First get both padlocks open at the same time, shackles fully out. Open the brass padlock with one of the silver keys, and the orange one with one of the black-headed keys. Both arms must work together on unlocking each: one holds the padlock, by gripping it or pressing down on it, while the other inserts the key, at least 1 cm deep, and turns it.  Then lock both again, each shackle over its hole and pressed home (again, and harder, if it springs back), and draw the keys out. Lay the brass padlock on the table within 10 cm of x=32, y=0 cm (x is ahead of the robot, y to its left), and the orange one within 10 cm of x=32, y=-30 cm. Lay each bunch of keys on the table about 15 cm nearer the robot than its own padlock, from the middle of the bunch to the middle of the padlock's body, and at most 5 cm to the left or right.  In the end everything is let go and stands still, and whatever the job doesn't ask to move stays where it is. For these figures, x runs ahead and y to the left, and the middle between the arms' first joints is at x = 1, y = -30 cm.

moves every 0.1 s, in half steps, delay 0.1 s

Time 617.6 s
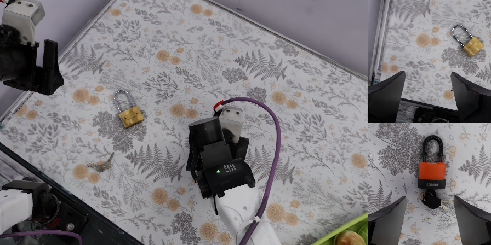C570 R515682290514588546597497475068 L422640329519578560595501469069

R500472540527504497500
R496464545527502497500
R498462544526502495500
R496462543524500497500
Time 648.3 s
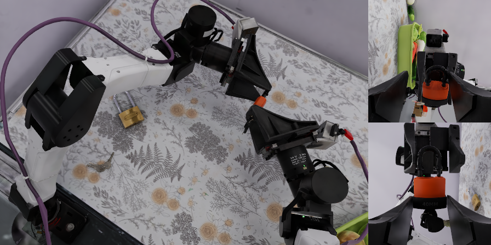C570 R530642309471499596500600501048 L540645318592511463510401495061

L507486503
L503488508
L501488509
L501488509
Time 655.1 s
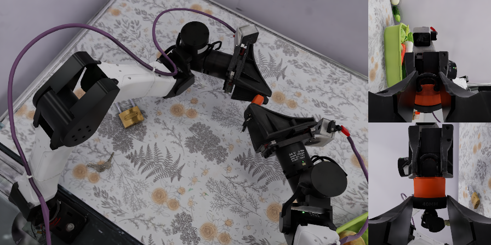C570 R530644311469502595499600497048 L540644318594498465499400503032

R495492492505500497490 L505490508508500502490
R494492490505500497490 L506488510510500501490
R494494490504500495490 L505490511508500502490
R491496489 L504494509507500503490
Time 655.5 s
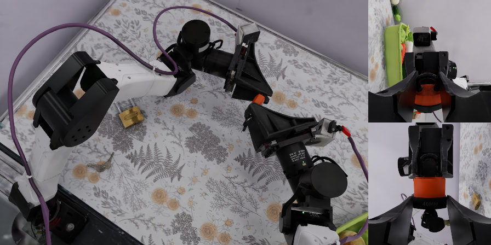C570 R530643311470500595499600499048 L541643318593499464499400502032

R491498489 L502496511507498503490
R491500489 L502498511
R491500489 L502498511
R491498489 L502496511
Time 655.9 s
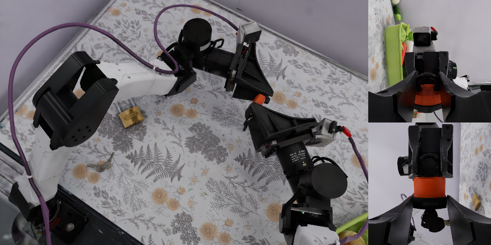C570 R530643311471500596499600499048 L541643317593500463500400501032

R489498490 L500496512
R488498493 L500496512
R488500493501494497490 L497500514503494501490
R488500496501494497490 L498500515502494499490
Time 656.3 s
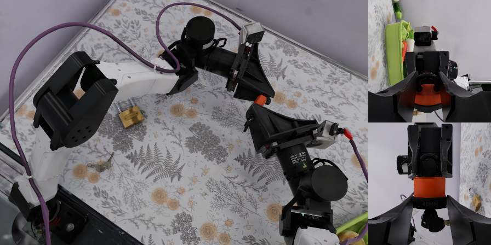C570 R531643310472500596499600499048 L541643317592501461501400500032

R488500496501494497490 L498498515502494499490
R488500496501494497490 L500498514502494499490
R491498496 L500498512502494499490
R496500498 L501498509
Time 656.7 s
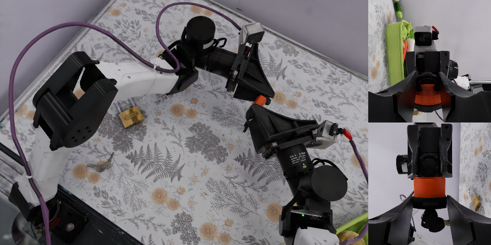C570 R531643310472500596500600500048 L541643317592501461501400499032

R496500498 L501498509
R496502498 L501500509
R494502499 L501502509
R496502498 L500502507
R496502498 L500502507
R496502498 L500502507
R494502499 L500502507
R494502499 L500502507
R496502498 L502502506
L502502506
R496502498 L502502506
R496502498 L502502506
R496502498 L502502506498496501524
L502500506498496501524
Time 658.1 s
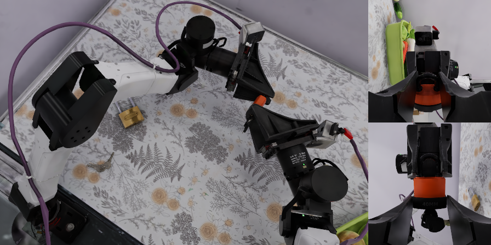C570 R530643310470500595501600500048 L541643317593501462500400499042

L502500506500496500523
R508500505499506503490 L498498497
R514500510499510503490 L498498485497508499500
R515502509498512504490 L497498481497510499500
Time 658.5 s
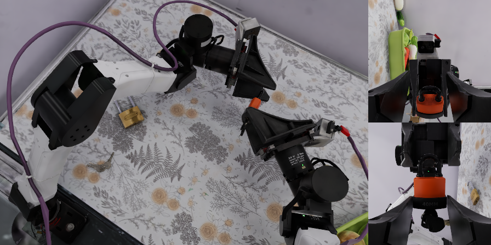C570 R528642309466500594502600501048 L541643320594501467500400498054

R515502509498510504490 L497498481497510499500
R513502509498510504490 L499498484497508499500
R509502506499506503490 L499498487497508499500
R505502504 L488498496
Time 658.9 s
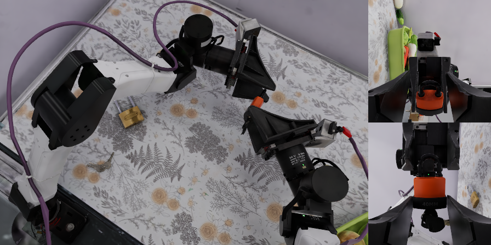C570 R530642310470500595502600501048 L541643319594501465501400500054

L476498503
L443500515502498499500
L416498525
L399484505502476496479
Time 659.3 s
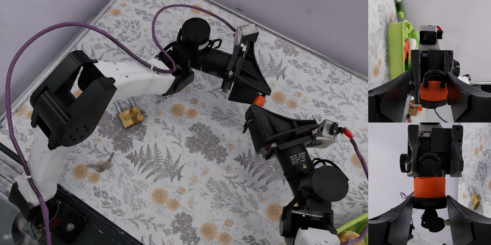C570 R529643310470501595501600499048 L536646318593502463503400502054

L398474478506460494479
L425474446506452491485
L461462439511450488500
L504464462513462487500
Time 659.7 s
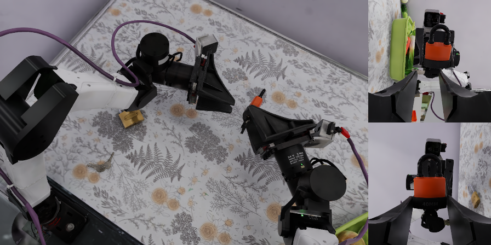C570 R529642310469500595501600500048 L519645310598503479504400504034

L526480481508470490500
L528488506506478494500
R503504501 L518498517502484496500
R503506501 L509500518502488499500
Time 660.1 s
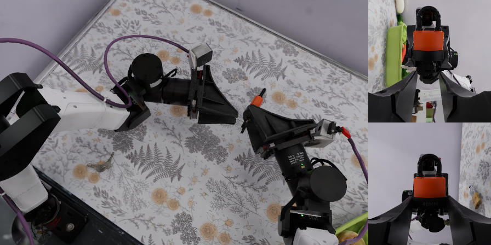C570 R529642310469499595501600501048 L522642306599500488500400501034

R503506501 L507500515502490499500
R501506502 L506500513502492499500
R500506500 L506500510502494499500
R498506501 L504500507
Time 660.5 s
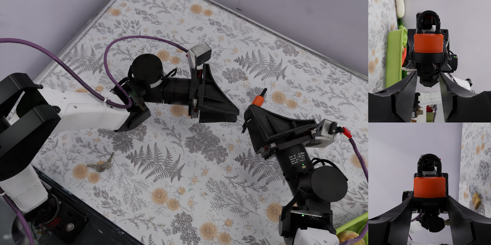C570 R529642310470499595501600501048 L522642307600500490500400501034

R498506501 L503500505
R498506501
R498504501
hold
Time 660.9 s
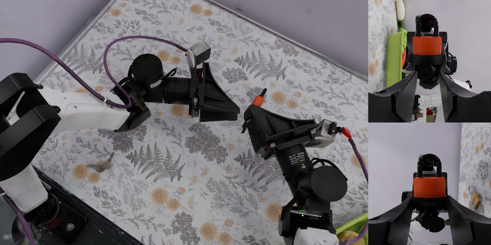C570 R529642310470500595501600500048 L522642308600500492500400500034

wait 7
L505504492
L509506485
L518504479
L523504476
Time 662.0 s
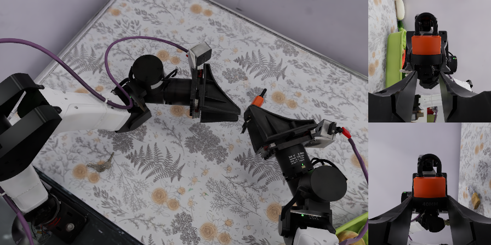C570 R529642310470500595501600500048 L523642306600500490500400500034

L524504482
L524502489
L516500499
L511496502
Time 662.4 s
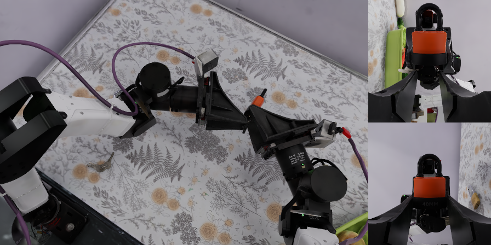C570 R530642310470500595501600500048 L526643303600500490500400500034

R496500500 L508496502
R496498500 L508496502
L508496502
L508496502
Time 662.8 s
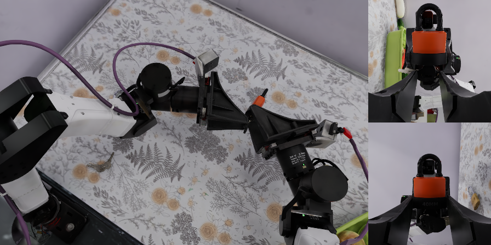C570 R530642310471500596501600500048 L526643303600500491500400500034

L506496501
L504496500
hold
hold
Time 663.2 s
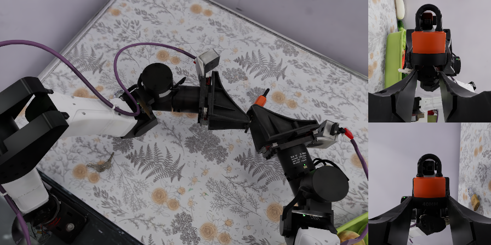C570 R531642310471500596501600500048 L527643304600500492500400500034

R496500498
R496500498
R494500499
R496500498 L504498500
R494500499 L507496500
R494500499 L506496498
R494500499 L503496498
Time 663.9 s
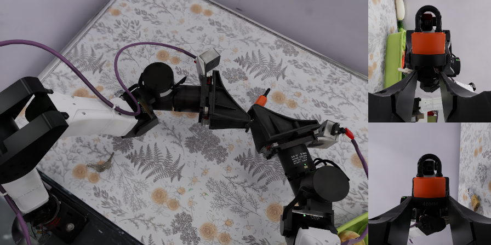C570 R531642310472500596501600500048 L528643304600500492500400500034

R494500499 L501498494500502500466
R494500499 L501498494500502500466
R493496497 L500500493500502500474
R492496498 L500498493499502498479
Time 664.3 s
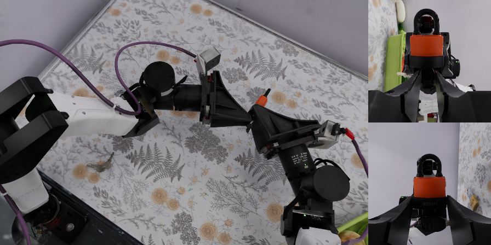C570 R531643310472500596501600500048 L528643305600501493501400500021

R493496497 L500498493499502498479
R493498497 L500496493499502498480
R493498497 L498496494499502498480
R493498497 L498496494499502498480
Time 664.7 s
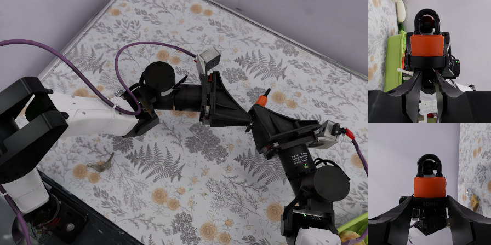C570 R531643310472500596501600500048 L528643305600501493501400500021

R493498497 L500498496
R494498499 L500498496
R494498499 L496496491
R494500499 L494496487
R494500499 L494494483
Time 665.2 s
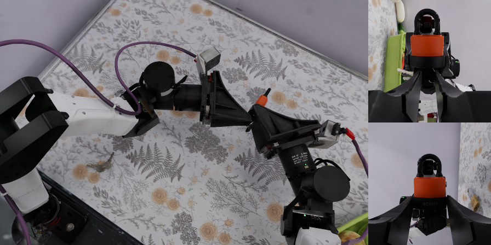C570 R531642310472500596501600500048 L528642305600500493500400500021

R494500499 L492492477
R494500499 L488492474
R494502499 L484492472
R494502499 L479492471
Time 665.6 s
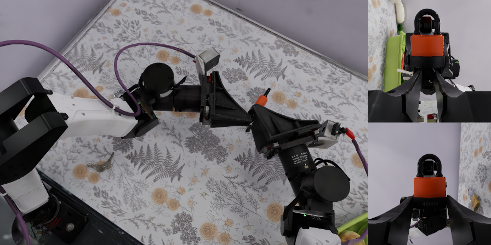C570 R531642310471500596501600501048 L528642304600500495500400500021

L476494470
L479498471500506500490
R504502502 L483502470500508500490
R508500502 L489502469500510500490
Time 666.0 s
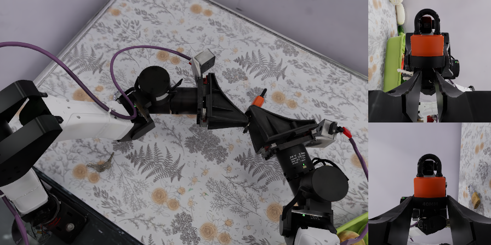C570 R529642310469500595501600500048 L526642304600500497500400500021

R509502504 L494500468501510502490
R509502504 L496496467501510502490
R509502504 L497492466501510502490
R508502502 L497492466501510502490
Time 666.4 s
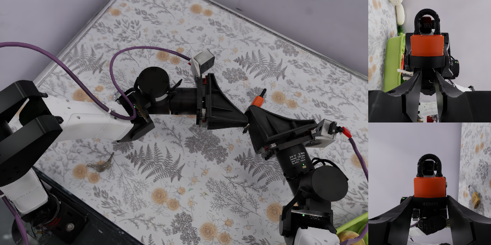C570 R529642310469500595501600500048 L526642304600500497500400500021

R508502502 L497492466501510502490
R508502502 L497492466501512502490
R508502502 L497492466501512502490
R508502502 L496492464501512502490
R508500502 L496492464501512502490
R508502502 L495494466501512502490
R507502503 L495492466501512502490
R508502502 L495492466501512502490
R508502502 L495492466501512502490
R508502502 L496492464501512502490
R507500503 L495492466501512502490
R508500502 L495492466501512502490
R508502502 L498496482500506500490
R507502503 L500502500500500500490
R508502502
R508500502
R507502503
R506502501
R506502501 L495500489
R504502500 L487500480
R504500500 L487500480
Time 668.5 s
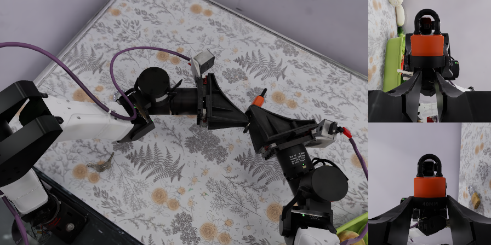C570 R530642310469500595501600501048 L526642304600499499499400500021

R504502500 L487500480
R506500501 L489496479
R506500501 L489490479
R506500501 L490490480499506503490
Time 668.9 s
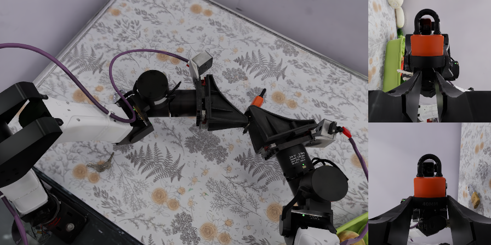C570 R529642309468500595501600501048 L526642304600499501499400500021

R507500503 L491490482499508503490
R507500503 L491492482499508503490
R508500502 L491492482501508502490
R507500503 L491492482501508502490
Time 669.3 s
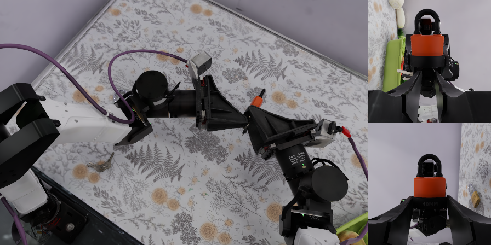C570 R529642309468500595501600500048 L526642304600500501500400500021

R507500503 L493492481501508502490
R508500502 L493492481500508500490
R508500502 L494492483500508500490
R508502502 L494494483501508497490
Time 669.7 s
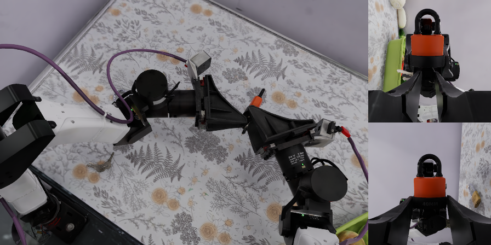C570 R529642309468500595500600501048 L525642304600501502501400500021

R509502504 L495494484501508497490
R511502502 L495494484501508497490
R511502502 L496494483501508497490
R509502504 L496494483501508497490
R511502502 L496494483501508497490
R511502502 L496494483501508497490
R509502504 L496494483501508497490
R508502502 L498494485501508497490
R508502502 L498494485501508497490
R508502502 L498494485501508497490
R508502502 L498498494502504499490
R508502502 L500502500500500500490
R507502503
R506502501
R504502502
R504502502
R504502502 L495502492
R504502502 L488502481
R504502502 L488502481
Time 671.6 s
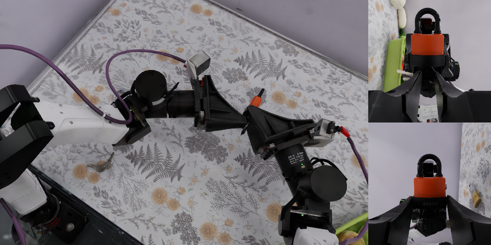C570 R528642309467500595501600500048 L525642303600501502501400500020

R508500502 L491500482
R514500503 L501504483
R517502504500506500490 L506508480
R517502504500506500490 L507508481
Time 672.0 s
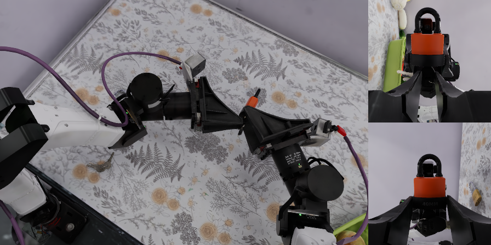C570 R527642309466500594501600500048 L523642303600501504501400500020

R517500504500506500490 L505508482
R517500504500506500490 L505508482501506502490
R517502504498506501490 L505508482501506502490
R517502504498506501490 L505508482501506502490
R517500504500506500490 L505508482501506502490
R517500504500506500490 L505508482501506502490
R515500502500506500490 L505508482499506503490
R515500502 L506508484
R515500502 L506508484
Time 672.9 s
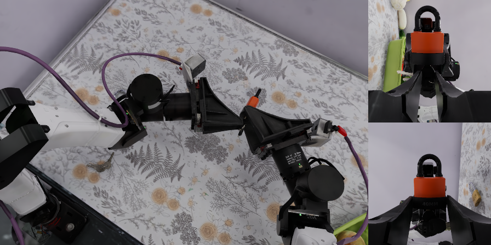C570 R527642309467500594501600500048 L523642303600501504501400500020

R514500503 L505508485
R513500501 L505508485
R513500501 L505508485
R513500501 L505508485
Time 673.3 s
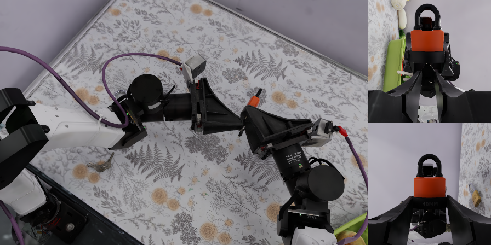C570 R527642309468500595501600500048 L524642303600501504501400500020

R510500501 L506508487
R510500501 L506508487
R510500501 L504508488
R510500501 L504508488
R510500501 L504508488
R509500499 L504508488
R503500498 L503508493
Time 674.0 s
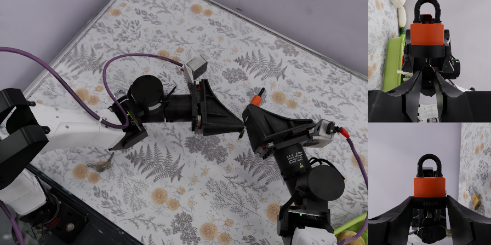C570 R531642311475500597501600500048 L524642296600501495501400500020

R485500491500488500490 L501508531499488503490
R481498489500486500490 L498512560499476503490
R481498489500486500490 L499512562499476503490
R484498489500488500490 L501512549499478503490
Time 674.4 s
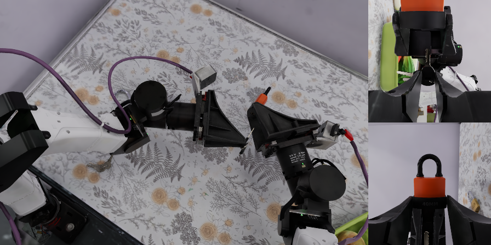C570 R531643311474500596501600500048 L524642296600500493500400500020

R487498491500490500490 L504510533499484503490
R491498494500494500490 L507512519499490503490
R498498497 L506512510499494503490
L503512505
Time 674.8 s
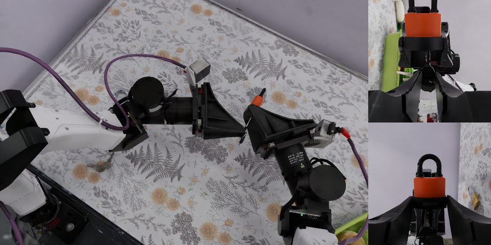C570 R529643310470500595501600500048 L524642299600500499500400500020

L504512502
L503510501
L497508492
R500496500 L491506482
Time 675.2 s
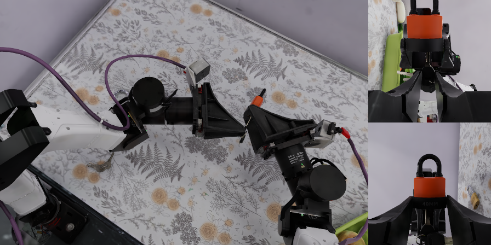C570 R529643310470501595501600499048 L524643299600501499501400500020

R499496498 L483504473
R499496498 L477500465
R499496498 L481486467
R499496498 L488470470505504492490
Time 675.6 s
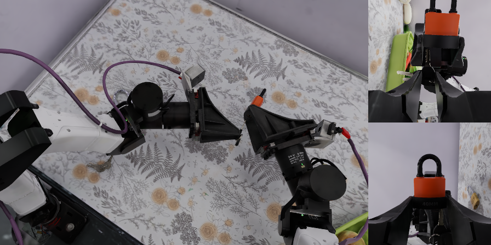C570 R529643310470501595501600499048 L522647298600505502505400503020

R499496498 L492466477506506491490
R499496498 L494470480505506492490
L493472478505506492490
L493472478505506492490
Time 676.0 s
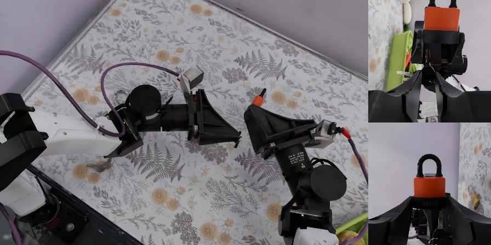C570 R529642310470501595501600500048 L522646297600504502504400502020

L494474480505506492490
L496480486504504495490
L497490492
hold
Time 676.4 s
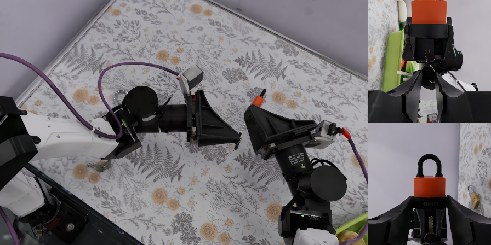C570 R529643310470501595501600499048 L521642296600501501501400500020

L501504497
L501506497
L502504499
L500504500
L500504500
hold
L500504500
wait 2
L485504502
L469504503
L450516492506500517490
L438518481516498528490
